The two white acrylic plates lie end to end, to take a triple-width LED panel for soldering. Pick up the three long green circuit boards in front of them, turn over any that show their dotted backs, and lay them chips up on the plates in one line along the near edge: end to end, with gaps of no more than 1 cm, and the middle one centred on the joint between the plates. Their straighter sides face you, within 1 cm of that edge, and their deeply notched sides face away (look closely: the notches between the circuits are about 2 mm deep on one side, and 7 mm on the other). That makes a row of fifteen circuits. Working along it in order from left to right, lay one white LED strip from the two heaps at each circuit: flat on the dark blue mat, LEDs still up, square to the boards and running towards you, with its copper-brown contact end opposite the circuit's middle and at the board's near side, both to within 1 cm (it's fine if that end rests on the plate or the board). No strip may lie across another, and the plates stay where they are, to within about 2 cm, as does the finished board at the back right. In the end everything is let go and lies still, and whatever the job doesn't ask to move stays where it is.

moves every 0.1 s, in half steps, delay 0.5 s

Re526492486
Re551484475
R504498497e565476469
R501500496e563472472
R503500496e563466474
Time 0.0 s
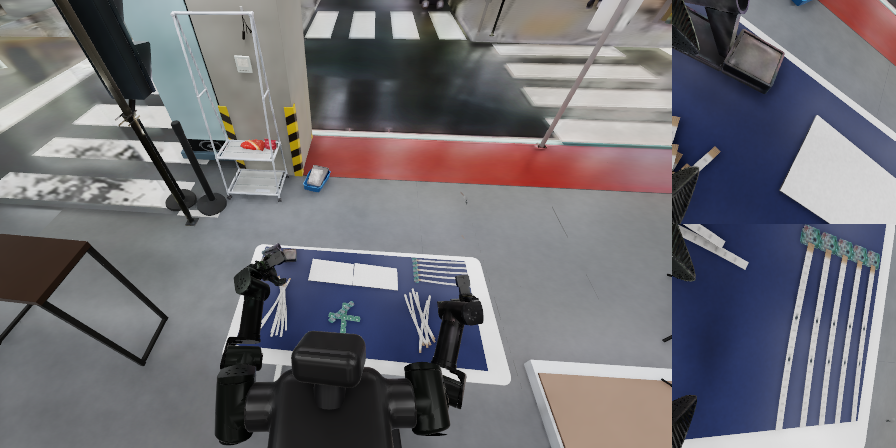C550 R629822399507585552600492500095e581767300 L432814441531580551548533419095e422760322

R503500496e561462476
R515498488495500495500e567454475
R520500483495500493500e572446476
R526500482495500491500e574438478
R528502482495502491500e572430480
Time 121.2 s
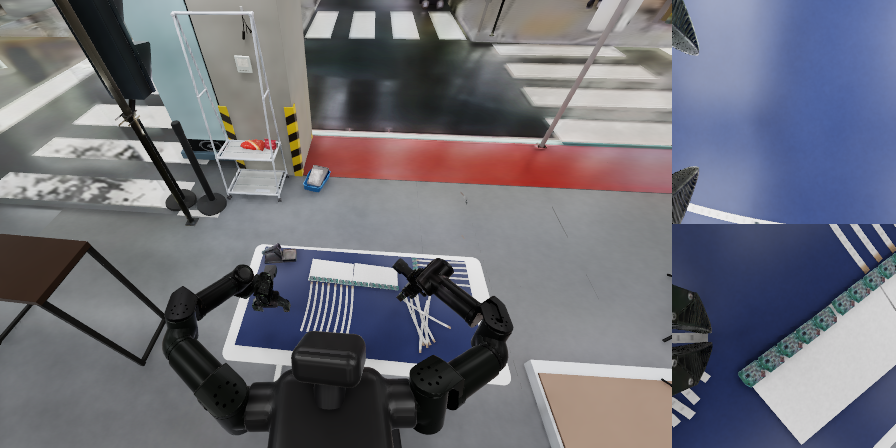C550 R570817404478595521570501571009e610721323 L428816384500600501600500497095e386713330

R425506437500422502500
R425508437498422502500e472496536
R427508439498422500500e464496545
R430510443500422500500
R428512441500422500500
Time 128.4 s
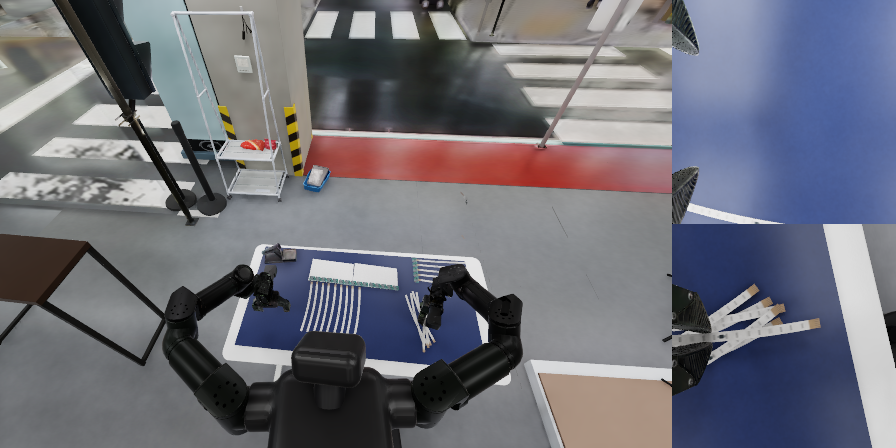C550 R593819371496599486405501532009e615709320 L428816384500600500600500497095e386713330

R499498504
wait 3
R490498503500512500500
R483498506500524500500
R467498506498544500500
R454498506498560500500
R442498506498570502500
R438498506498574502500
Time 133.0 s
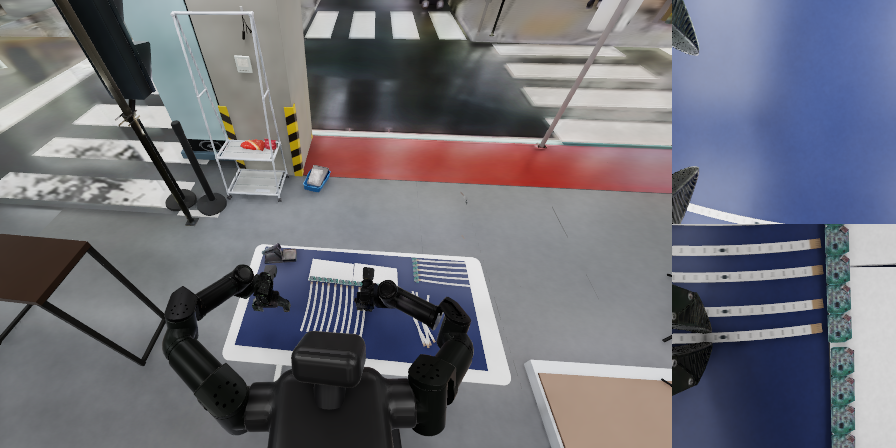C550 R529827393503599516599500483009e590739332 L428816384500600501600500497095e386713330

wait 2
R500500500500500500508
R500500500500500500508
R502480500500498500507
R504462499
R533460502500462502525
R560472498500426502524e540430511
R597480503501410496519e540422511
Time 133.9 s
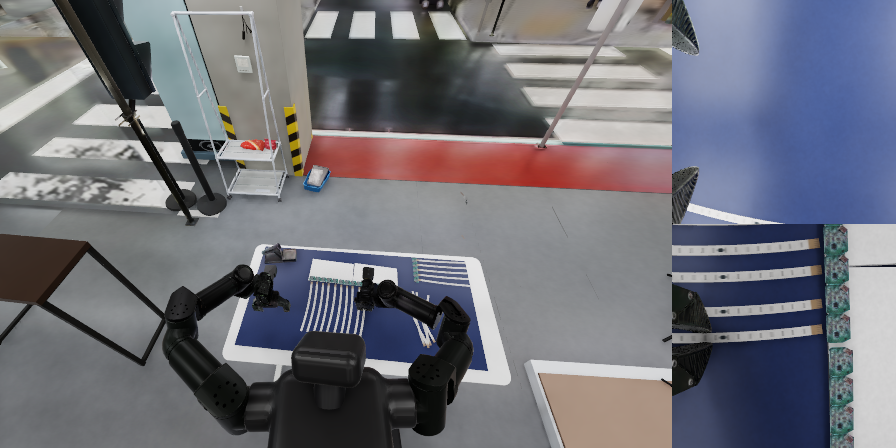C550 R529827393503599516599500483011e591738333 L428816384500600501600500497095e386713330

R591482502503410496508
R565486506503446496500
R566490499501438496500
R575494490500410498500
R596490495501400496500e555424471
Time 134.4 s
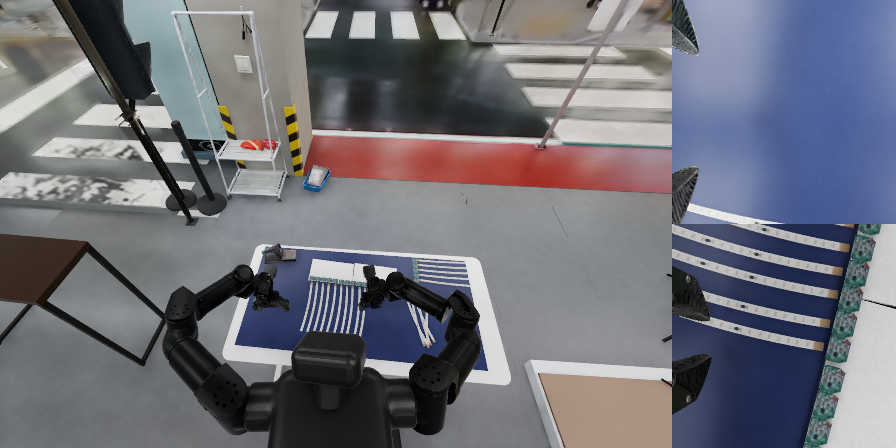C550 R533822391496599515599502512032e595731334 L428816384500600501600500497095e386713330

R585488489499414496500e549432471
R596488479499400494500e553432459
R576492478497426494500e540454467
R585498473497418492500e537464461
R585500485501408496500
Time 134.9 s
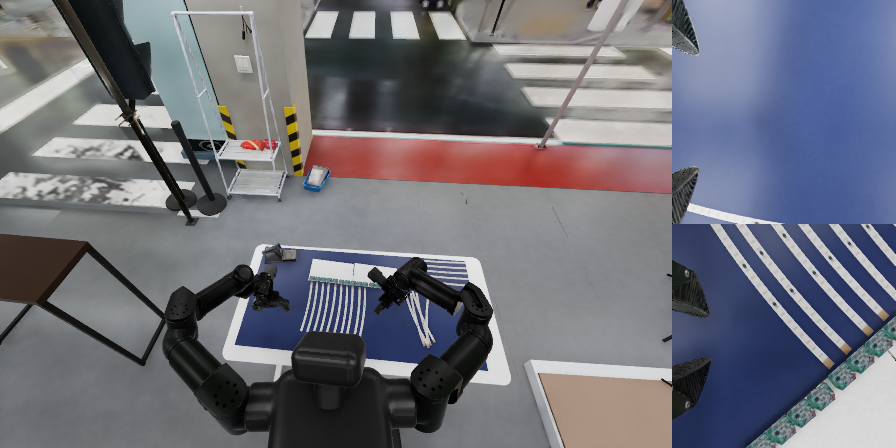C550 R550820391487598512570501571039e602719333 L428816384500600501600500497095e386713330

R569502491501444496500
R566504493499450496500
R538500497500456500500
R564504498501448496500
R544502494500454498500
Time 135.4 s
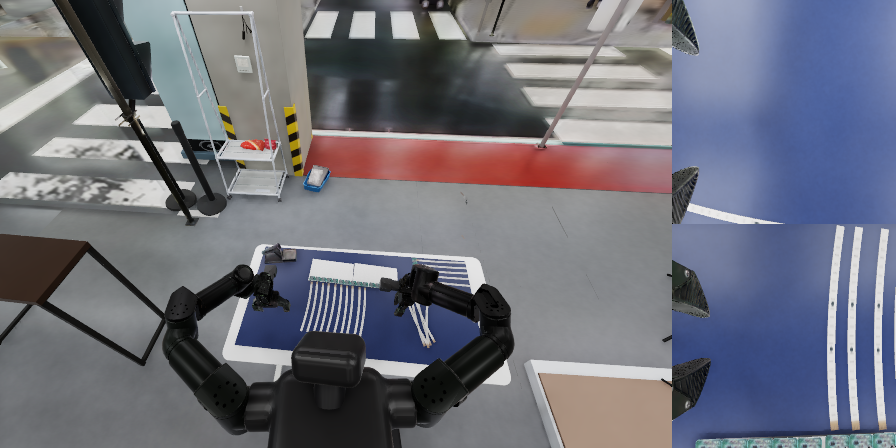C550 R565818388483598501504500600039e611708326 L428816384500600501600500497095e386713330

R562504498502448498500
R542502497502454500500
R560506496501446496500
R539506493500454498500
R558508496500448498500
